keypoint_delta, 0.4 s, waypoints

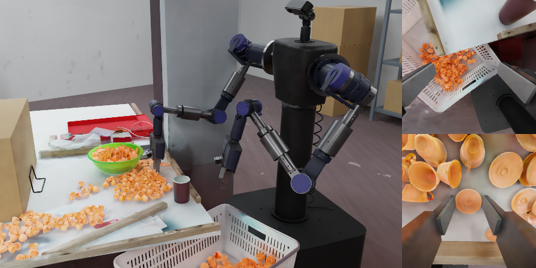R -228 897 1943, -6 100 -2, -34 0 94, 39. L 87 748 1506, -24 97 -1, -8 -1 100, 90. Camera 913, 0 34 94, 100 0 0

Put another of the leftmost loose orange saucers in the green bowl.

R500484501500500504501500495 L500500500500500500500500500
